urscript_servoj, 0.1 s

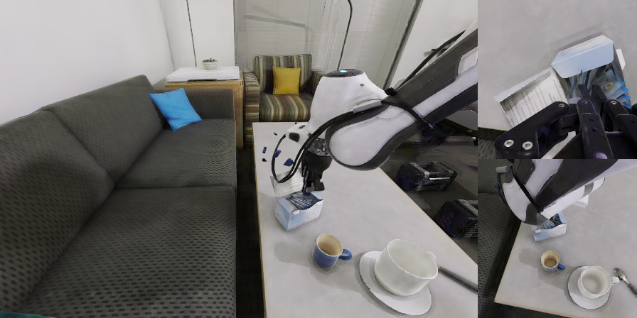R joints 5 85 14 -63 -33 151 -48, 684 191 102, 11 -2 -99, -98 16 -12, 10. Camera 282 464 511, 83 -13 -55, -17 -99 -2
servoj([0.0930, 1.4770, 0.2422, -1.0956, -0.5688, 2.6324, -0.8386])
rq_move(227)

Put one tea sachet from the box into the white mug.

servoj([0.0978, 1.4842, 0.2357, -1.0896, -0.5709, 2.6367, -0.8280])
rq_move(225)
